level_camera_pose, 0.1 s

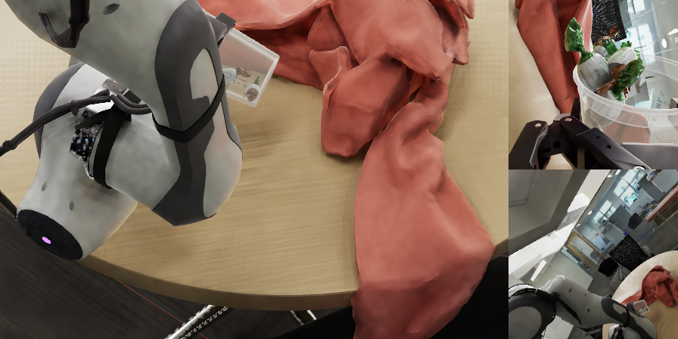R -39 655 770, 40 12 91, 32 -95 -2, 83. Camera 768, 1 75 66, 100 -1 0
R490664442540512591532405498083

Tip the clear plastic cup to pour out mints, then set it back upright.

R490664442540512591539408495083
